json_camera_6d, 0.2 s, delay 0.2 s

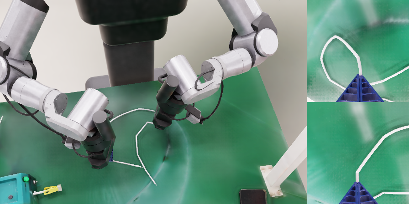R -134 179 1126, 5 52 86, 20 -84 50, 3. L 10 67 1193, -22 46 86, -23 83 -50, 3. Camera 1123, 0 -51 -86
{"right": {"position": [-0.134, 0.179, 1.126], "rotation": [-0.979, -0.146, 0.142, 0.198, -0.844, 0.498], "gripper": 0.003}, "left": {"position": [0.010, 0.067, 1.193], "rotation": [0.948, 0.308, 0.081, -0.228, 0.833, -0.503], "gripper": 0.003}}

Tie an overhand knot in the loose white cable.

{"right": {"position": [-0.060, 0.185, 1.135], "rotation": [-0.960, 0.261, -0.098, -0.275, -0.829, 0.488], "gripper": 0.000}, "left": {"position": [0.004, 0.071, 1.199], "rotation": [0.944, 0.324, 0.070, -0.248, 0.832, -0.496], "gripper": 0.000}}
